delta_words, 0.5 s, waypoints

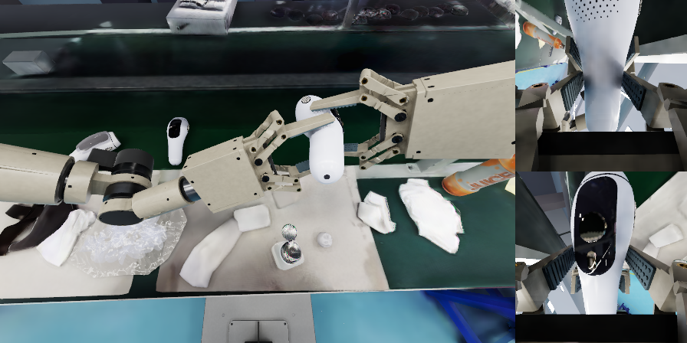R 91 203 173, -84 46 28, 32 85 -42, 63. L 89 186 140, 94 -24 24, -33 -84 42, 51. Base. Head 0 63. Camera 527, 0 89 45, 100 0 0

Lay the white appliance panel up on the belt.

R right 8 up 1 near 3 cw 1 tipright 12 close 41 L right 4 down 1 near 2 tipnear 1 cw 2 tipright 12 close 4 B500500500
